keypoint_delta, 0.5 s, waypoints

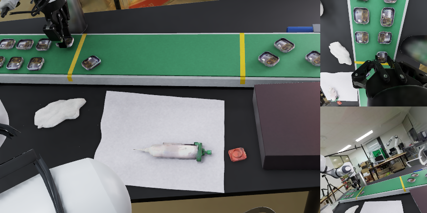R -341 671 837, 0 100 -2, 10 2 100, 39. Camera 748, -8 76 64, 99 11 0

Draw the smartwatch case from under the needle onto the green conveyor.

R489513504502501541495499464
